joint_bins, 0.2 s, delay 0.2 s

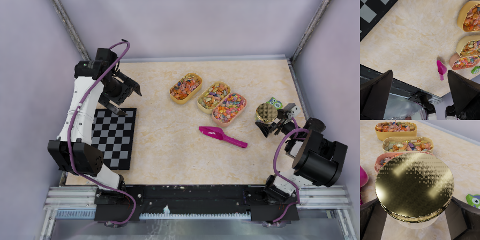R joints -34 86 17 57 -75 -14, 308 -314 116, 74 67 -6, 67 -74 4, 82. L joints -5 90 100 -83 3 -60, 303 240 249, 28 -9 -96, 77 -58 28, 86. Camera -171 20 953, 49 3 -87, 1 -100 -4

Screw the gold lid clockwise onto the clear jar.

127 141 126 137 129 124 122 128 128 128 128 128 128 255
